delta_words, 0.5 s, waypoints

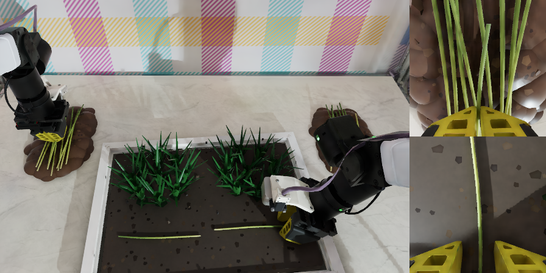R 148 554 293, -51 86 2, 4 0 100, 24. L -339 546 507, 0 100 5, 100 0 7, 3. Camera 585, 0 73 68, 100 0 0

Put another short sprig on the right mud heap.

R right 3 down 3 away 1 tipnear 1 cw 1 tipright 2 close 21 L right 0 close 3
